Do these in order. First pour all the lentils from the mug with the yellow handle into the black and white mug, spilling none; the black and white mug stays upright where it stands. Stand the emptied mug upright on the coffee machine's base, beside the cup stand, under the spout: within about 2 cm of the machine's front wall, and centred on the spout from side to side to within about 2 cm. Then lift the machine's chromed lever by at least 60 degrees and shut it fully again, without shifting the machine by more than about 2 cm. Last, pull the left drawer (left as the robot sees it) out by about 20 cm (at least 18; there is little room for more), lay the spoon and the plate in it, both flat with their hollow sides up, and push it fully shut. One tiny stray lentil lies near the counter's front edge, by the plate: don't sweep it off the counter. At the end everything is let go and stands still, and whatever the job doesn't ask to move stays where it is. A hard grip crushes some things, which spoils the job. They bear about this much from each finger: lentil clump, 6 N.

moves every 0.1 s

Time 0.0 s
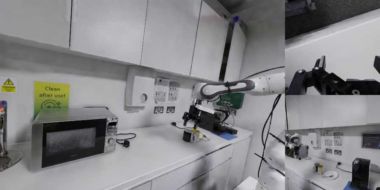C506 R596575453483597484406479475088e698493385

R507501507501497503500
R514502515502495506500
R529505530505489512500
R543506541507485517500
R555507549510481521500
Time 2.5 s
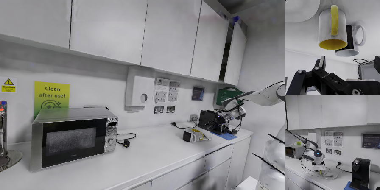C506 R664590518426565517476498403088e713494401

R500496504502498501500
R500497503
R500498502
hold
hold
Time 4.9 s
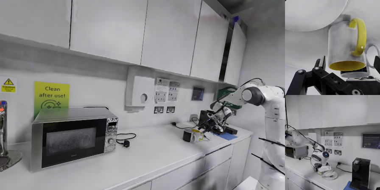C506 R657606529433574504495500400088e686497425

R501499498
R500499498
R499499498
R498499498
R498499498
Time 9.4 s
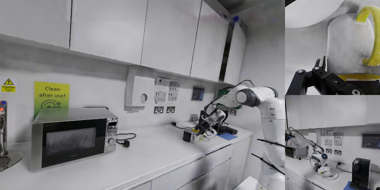C506 R644614530432574504494500400088e679500428

R499500499499500500460
R499500499499500500460
R500500499499500500460
R500500499499500500460
R500499499499500500460
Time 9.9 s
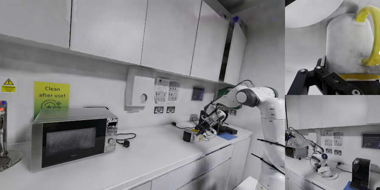C506 R644614530432574504494500400084e679500428

R500499499499500500460
R503490500
R506480501
R509466505501500497490
R510452509503500495490
R504451514507500491490
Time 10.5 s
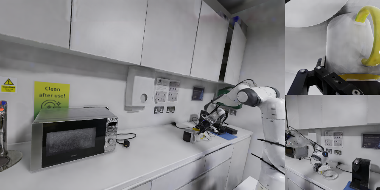C506 R647610532437578503496500400084e680499427

R497455517511501487490
R491466518513502483490
R486475518513502481490
R484481519514501480490
R485484521514501479490
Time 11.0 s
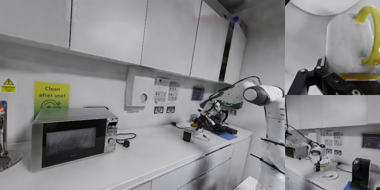C506 R645604538459590514499515401084e682497422

R487484521514501481490
R489483521513501482490
R492484518511501488490
R494485516509501492490
R497487513506501496490
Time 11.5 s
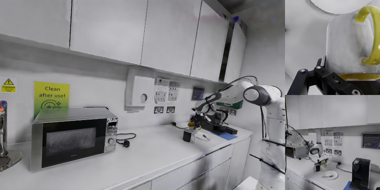C506 R642603542478595523504524403084e680497420

R499487511505501498490
R499487510504501500490
R498487509504501500490
R498487509504501500490
R498489507504501500490
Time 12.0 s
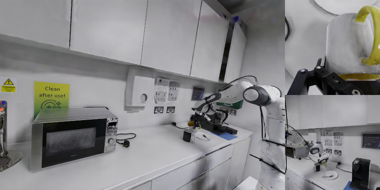C506 R642601544480595526504527404084e679497421

R498492504
R498496500
R498498498
R499499497
R499499497
R500499497
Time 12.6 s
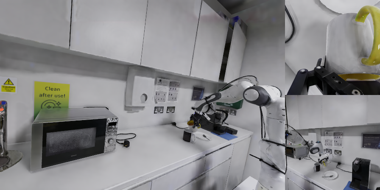C506 R641600545480594528503529404084e679497420

R500500497
R500501497
R500502497
R500502497
hold
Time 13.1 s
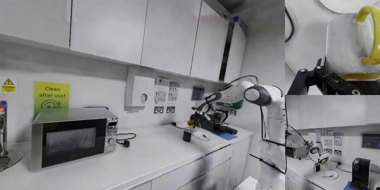C506 R641600545480594527503528404084e680497420

hold
hold
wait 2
R499499500503499500490
R498498499507498499490
R496496496514496498490
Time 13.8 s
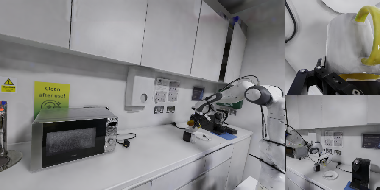C506 R641599545480593532505533406084e681496419

R495494493519494497490
R494494489522493496490
R494494487522493497490
R495495487518494498490
R497496489515495498490
